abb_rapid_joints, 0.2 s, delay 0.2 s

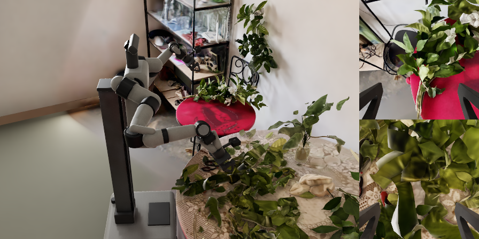R joints 25 85 46 -122 65 64 -28, 468 -407 189, 44 17 -88, 37 -93 0, 89. L joints 17 41 63 -134 73 90 19, 397 498 254, 63 30 -72, 34 -93 -9, 89. Torso joints 694. Base. Camera 205 -1587 1256, 3 82 -56, 100 -4 0
T_ROB_R: MoveAbsJ [25.5,85.4,45.9,-122.4,64.7,63.8,-27.7], vmax, fine, tool0;
T_ROB_R: g_MoveTo 88.9;
T_ROB_L: MoveAbsJ [17.1,40.6,63.5,-133.6,73.3,89.6,19.1], vmax, fine, tool0;
T_ROB_L: g_MoveTo 88.9;
Set_torso [694.3];
Set_base [0.0,0.0,0.0];

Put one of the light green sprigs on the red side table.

T_ROB_R: g_MoveTo 88.8;
Set_base [20.1,-4.2,0.4];
